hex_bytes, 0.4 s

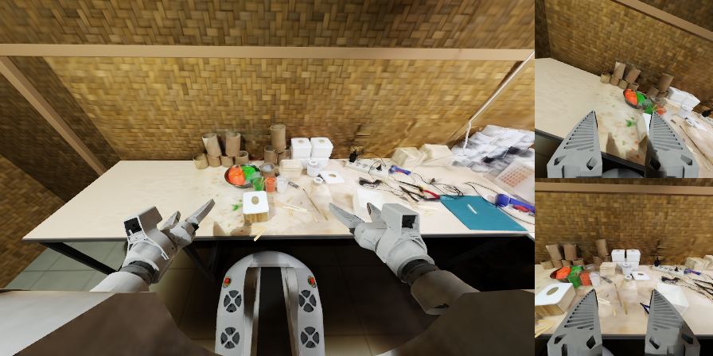R 283 404 319, 0 38 93, 100 -1 1, 119. L -244 416 316, -2 39 92, 94 -32 15, 119. Base. Camera 637, 1 66 75, 100 -1 0

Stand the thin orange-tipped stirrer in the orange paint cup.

80080080080080080001E8008008008008008000258938D4800
